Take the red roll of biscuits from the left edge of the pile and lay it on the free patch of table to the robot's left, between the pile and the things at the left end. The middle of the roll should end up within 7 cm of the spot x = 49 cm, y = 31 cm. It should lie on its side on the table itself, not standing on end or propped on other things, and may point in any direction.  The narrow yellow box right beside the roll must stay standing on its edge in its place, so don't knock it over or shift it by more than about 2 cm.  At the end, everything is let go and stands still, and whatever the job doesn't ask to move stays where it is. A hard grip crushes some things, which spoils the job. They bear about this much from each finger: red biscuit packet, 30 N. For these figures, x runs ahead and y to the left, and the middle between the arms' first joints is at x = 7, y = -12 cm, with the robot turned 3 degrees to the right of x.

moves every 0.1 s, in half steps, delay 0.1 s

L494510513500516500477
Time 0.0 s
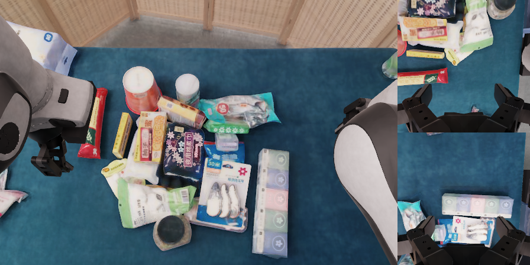C569 R567637283498600500491500400085e558550165 L441639289499600495493495400085e432550176

L488520529500532500477
L484532541501536497481
L483532544501534497490
L482532545502534499500
L481534548500536500500
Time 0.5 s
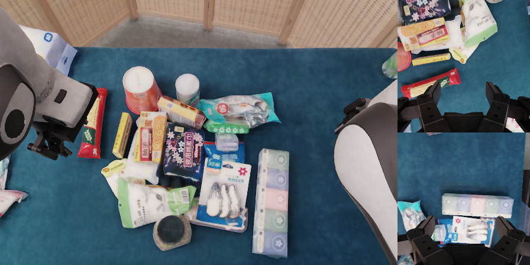C569 R567637283498600500491500400085e558550165 L437645297499600496465496407062e430547185

L479540552500536500500
L480542554500536500500
L479544552502534499500
L481546551501534497500
L486528533500520500500
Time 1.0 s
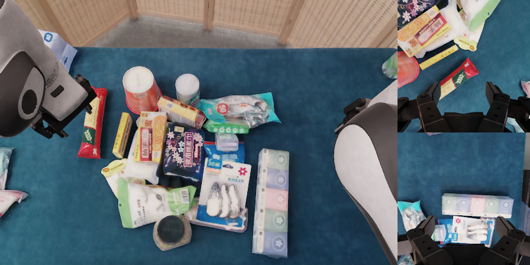C569 R567637283498600500491500400085e558550165 L432656310498600497435497424062e430543202

L489528531500520500500
L489536538502530499500
L486536533501520497500
L489540534499520498500
L491536537502532499500
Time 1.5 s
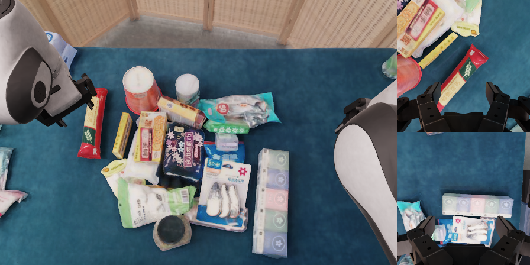C569 R567637283498600500491500400085e558550165 L428665318498600498420497440062e431543217

L490532528502520499500
L489542527499518498500
L493542529501532497500
L488558536501536497500
L488562529502532499500
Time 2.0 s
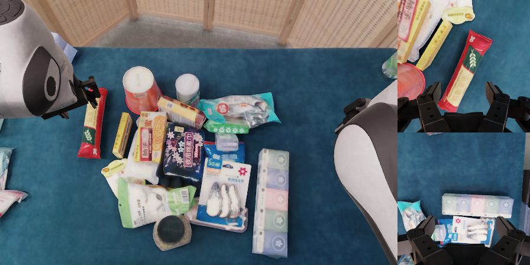C569 R567637283498600500491500400085e558550165 L426676326499600499407498463062e434545229

L497532517502518499500
L498522511501516497500
L497524509499522498500
L495532510500520500500
L498524508502512499500
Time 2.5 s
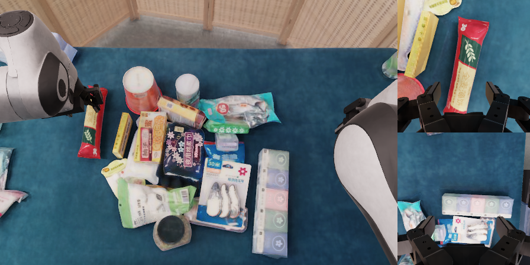C569 R567637283498600500491500400085e558550165 L424685329499600499401499484062e436548239

L501516504502512499500
L499514503500512500500
L499518503500512500500
L501516504502512499500
L498514504501512497500
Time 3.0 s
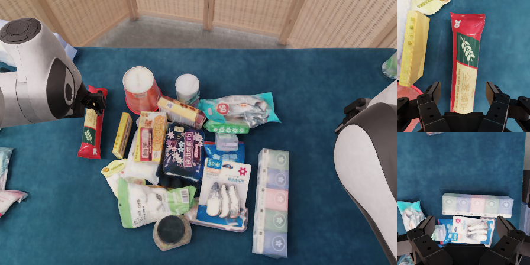C569 R567637283498600500491500400085e558550165 L424689330499600500400499495062e437550243

L499516503499510498500
L501510502
L501504504
hold
hold
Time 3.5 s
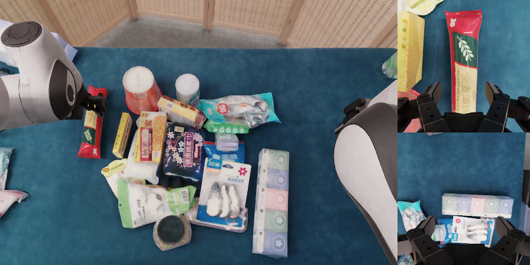C569 R567637283498600500491500400085e558550165 L424692330500600500400500501062e437551246

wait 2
L498522501
L498542501
L497558502
L501550504
L501536504
L499518503
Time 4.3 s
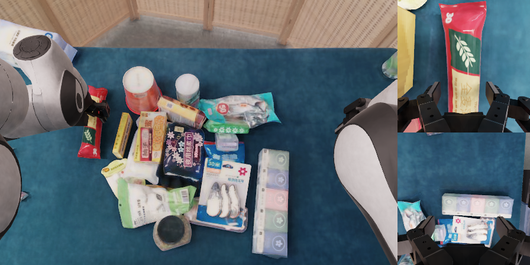C569 R567637283498600500491500400085e558550165 L424702330500600499400500501062e437555253

L498518501
L499518503
L499522503
L499520503e485510514
L501514502e482506509
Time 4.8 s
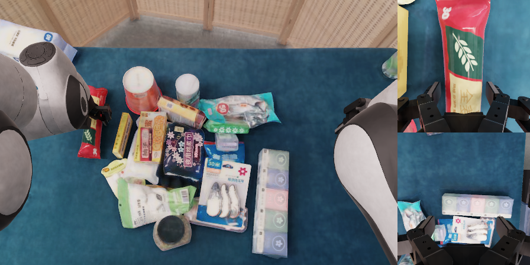C569 R567637283498600500491500400085e558550165 L424707331500600499400500501062e437558257

L496510501
L498512501
L504514502
L501512502
L501506502
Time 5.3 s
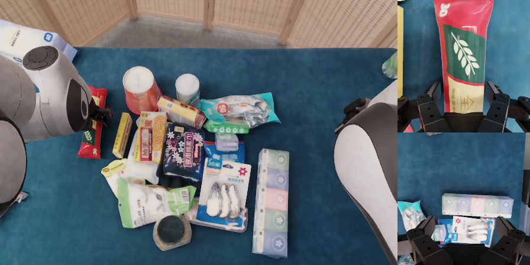C569 R567637283498600500491500400085e558550165 L424710330500600499400500501062e435559259

hold
hold
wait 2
L500500500500500500482
L500498500500502500482
L500498500500502500486
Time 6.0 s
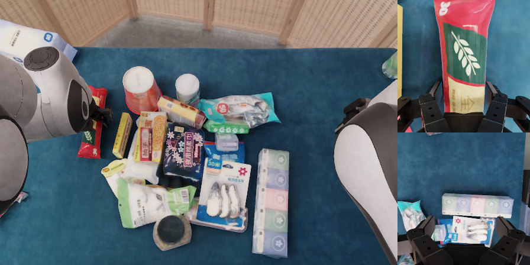C569 R567637283498600500491500400085e558550165 L424711331500600499400500501054e435560259

L500498500500500500495
hold
hold
L500490500
L500484500
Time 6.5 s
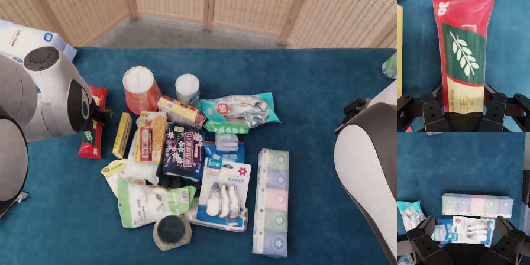C569 R567637283498600500491500400085e558550165 L424710331500600500400500501044e435559258

L494466494
L487454492
L472452480
L460460471
L470484476
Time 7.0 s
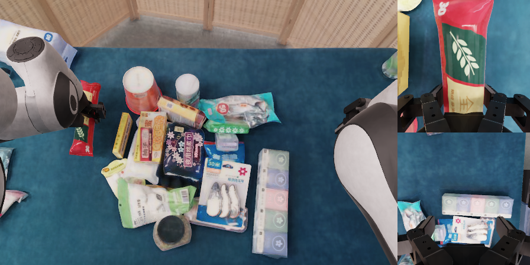C569 R567637283498600500491500400085e558550165 L420701329500600500400500501044e434555252

L490496492
L507502503
L504502502
L496500501
hold
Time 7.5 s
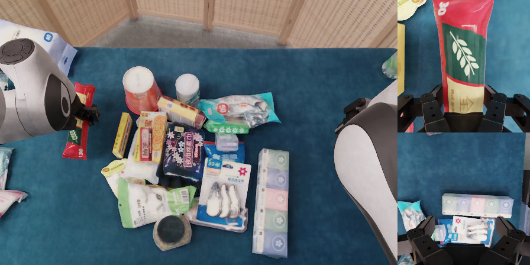C569 R567637283498600500491500400085e558550165 L418699327500600500400500501044e433553249

hold
hold
L482498488
L462496475
L442496462
L439494458
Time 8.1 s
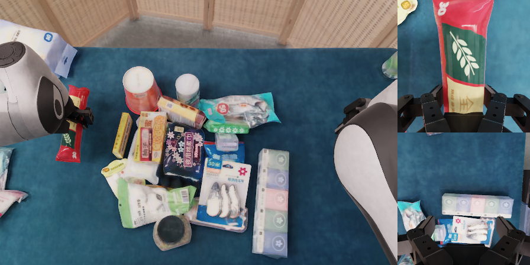C569 R567637283498600500491500400085e558550165 L412699324500600499400500501044e432553248

L468498476
L470504476
L461510473
L457510471e471500493
L467518479e469504501
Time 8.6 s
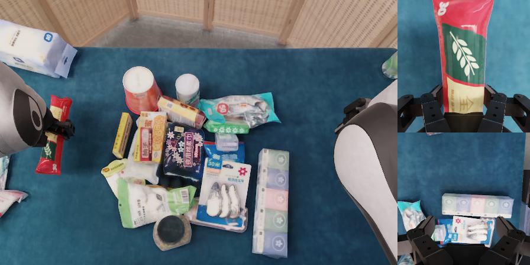C569 R567637283498600500491500400085e558550165 L401700316500600499400500501044e428551245

L481522489
L481528486
L482522488
L490516492
L496514498e475506502
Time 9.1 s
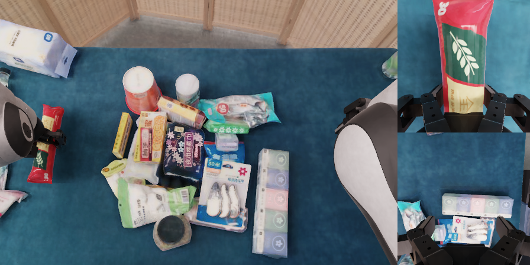C569 R567637283498600500491500400085e558550165 L395705312500600499400500501044e423553248

L500518500e472508504
L493516497
L496514498
L503514501
L498512501
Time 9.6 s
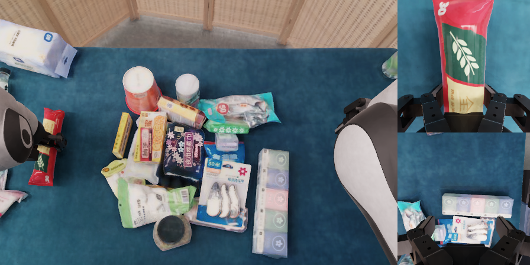C569 R567637283498600500491500400085e558550165 L394709311500600499400500501044e418555249

L498508501e480504499
Le482502495
hold
hold
hold
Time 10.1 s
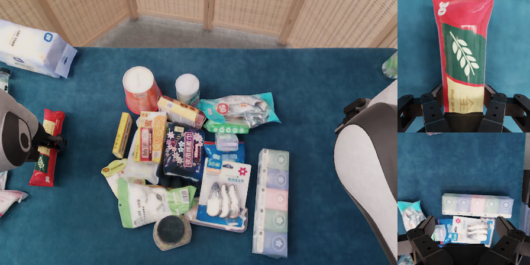C569 R567637283498600500491500400085e558550165 L394710311500600499400500501044e416556249

hold
hold
L500498500500500500522
L500498500500500500522
L500492500500500500518
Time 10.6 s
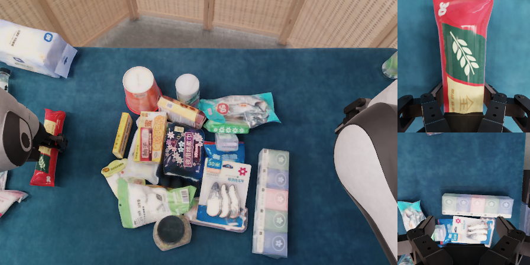C569 R567637283498600500491500400085e558550165 L394710311500600499400500501052e416556249

L500488500500500500509
L501468497500500500520e498484468
L502452496500500500519e504476455
L497432495500500500516
L499426496500500500507
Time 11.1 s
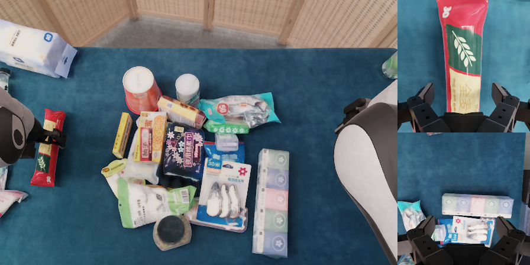C569 R567637283498600500491500400085e558550165 L394703312500600500400500501082e417552243

L505422497
L501422494
L499424496
L501426497
L501458497
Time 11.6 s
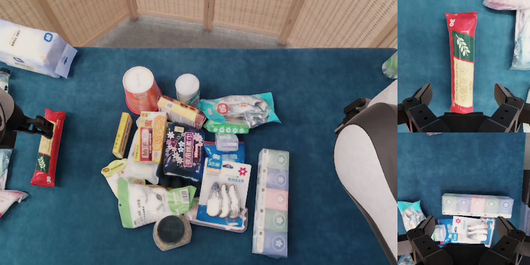C569 R567637283498600500491500400085e558550165 L394682312500600501400500501085e427545229

L501488497
L501510497
L500504500
hold
hold
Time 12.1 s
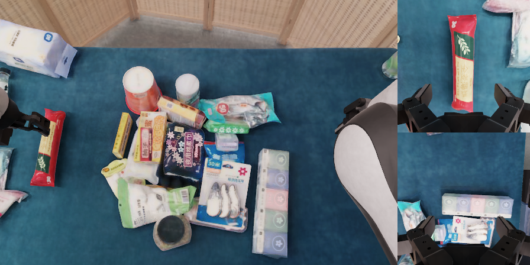C569 R567637283498600500491500400085e558550165 L394679312500600501400500501085e430544226

hold
hold
hold
hold
hold
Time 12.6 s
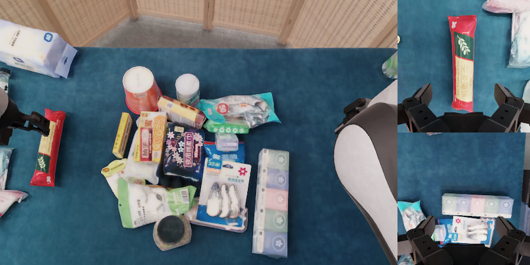C569 R567637283498600500491500400085e558550165 L394679312500600500400500501085e430544226

hold
hold
hold
hold
hold
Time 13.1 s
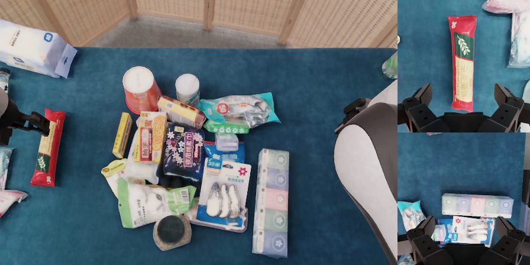C569 R567637283498600500491500400085e558550165 L394679312500600500400500501085e430544226

hold
hold
hold
hold
hold
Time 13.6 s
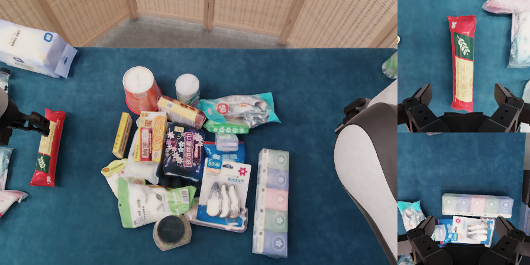C569 R567637283498600500491500400085e558550165 L394679312500600500400500501085e430544226

done
